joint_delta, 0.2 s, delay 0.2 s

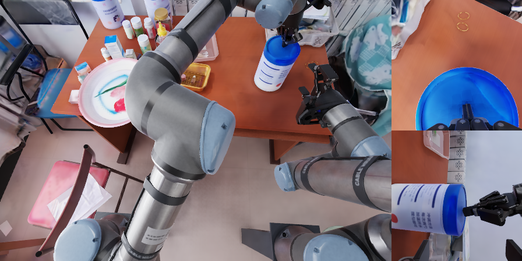R joints -74 -104 -150 59 86 -89, 516 -308 238, 95 22 -24, 24 5 97, 87. L joints -119 -142 -37 -78 81 32, 690 -276 210, 13 -25 -96, -88 -47 1, 0. Camera 69 1 770, 41 6 -91, 6 -100 -4

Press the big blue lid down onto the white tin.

R500500500500500500501 L500502485516500500501
